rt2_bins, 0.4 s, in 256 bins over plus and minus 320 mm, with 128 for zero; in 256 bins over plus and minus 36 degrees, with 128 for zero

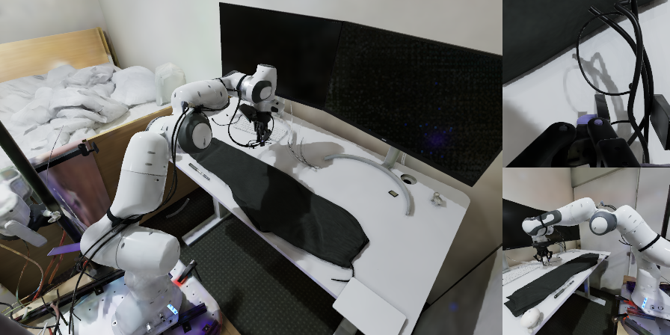R 696 190 63, -11 -3 -99, 37 93 -7, 36. Camera -37 -471 773, 53 53 -66, 70 -71 0

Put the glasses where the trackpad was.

0 91 202 134 130 121 195 255
